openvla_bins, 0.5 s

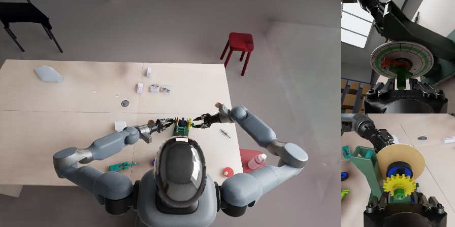R 151 65 1277, -81 22 55, 19 -78 59, 50. L 8 52 1294, 80 -26 54, -9 83 54, 30. Camera 1247, 1 -52 -85

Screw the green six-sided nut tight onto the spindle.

126 131 129 199 125 131 123 128 128 128 62 118 135 76
